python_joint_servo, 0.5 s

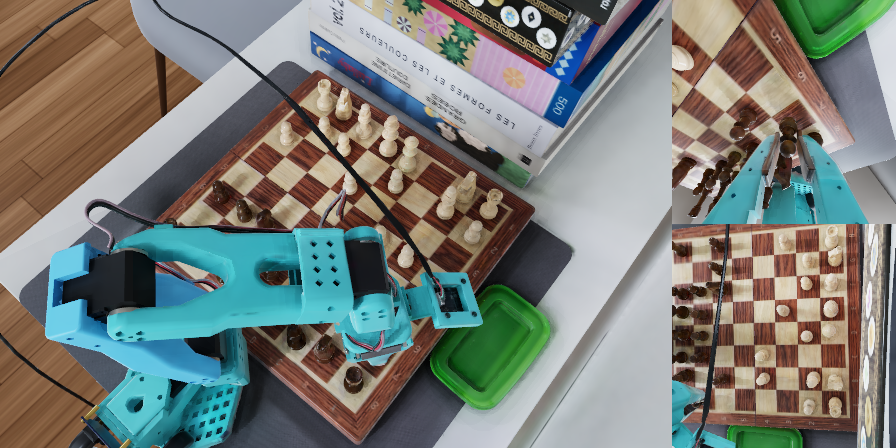R joints 41 -20 37 71 -83, 113 -109 59, 8 -3 -100, -59 -81 -2, 11. Camera -4 -174 548, 33 30 -89, 66 -75 -1
arm.servo_j([0.708, -0.356, 0.639, 1.233, -1.451])
arm.gripper.move(0.011)

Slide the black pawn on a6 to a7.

arm.servo_j([0.744, -0.416, 0.720, 1.204, -1.449])
arm.gripper.move(0.003)
